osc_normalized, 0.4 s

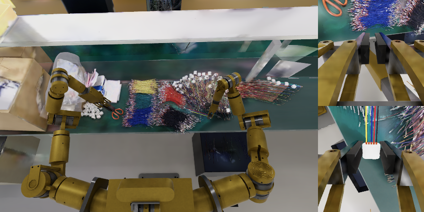R 472 -390 115, -2 -5 -100, 94 -34 0, 28. L 456 268 282, -2 -37 -93, -4 -93 37, 9. Camera -14 -48 1226, 46 2 -89, -1 -100 -2

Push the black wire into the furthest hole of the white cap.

[0.163, 0.004, -0.431, 0.009, -0.008, -0.009, 1.00, 0.000, 0.000, 0.000, 0.000, 0.000, 0.000, 0.80]
